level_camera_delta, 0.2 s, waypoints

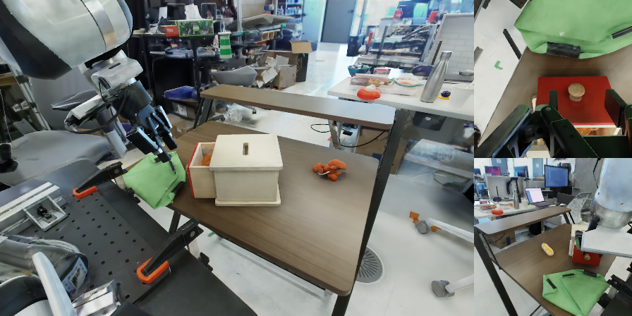R -172 272 468, 40 92 -2, 5 0 100, 53. Camera 378, -2 53 84, 100 4 0

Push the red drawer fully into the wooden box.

R500502502500500500499
